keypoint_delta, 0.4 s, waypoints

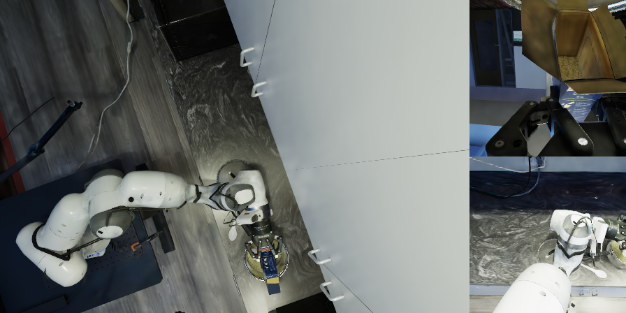R 122 1191 -313, 20 10 -98, 98 0 20, 44. Camera 1404, 0 100 6, 100 0 0

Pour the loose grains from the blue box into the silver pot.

R504493499540493507461493491
